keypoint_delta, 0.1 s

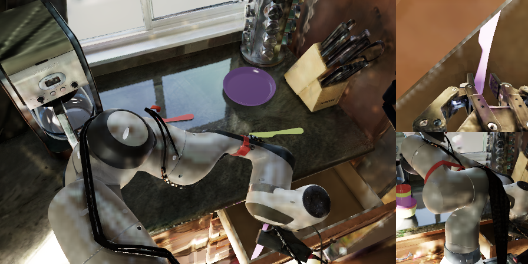R 225 959 355, -9 97 22, -93 -16 33, 30. Camera 1007, 0 80 60, 100 0 0

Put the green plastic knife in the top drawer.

R501453487496499505503501496
